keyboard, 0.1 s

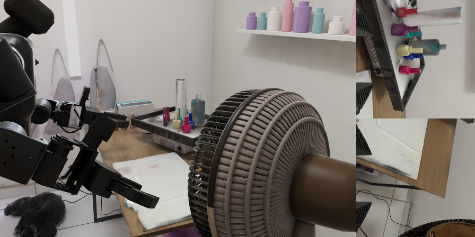R -76 414 677, 63 61 49, 62 -2 -78, 71. L -215 415 1258, 92 27 29, 31 -1 -95, 71. Camera 569, 0 30 95, 100 0 0

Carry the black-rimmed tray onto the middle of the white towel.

R> d6 r2 w12 j1 x40 L> r1 w10 q1 j1 x40
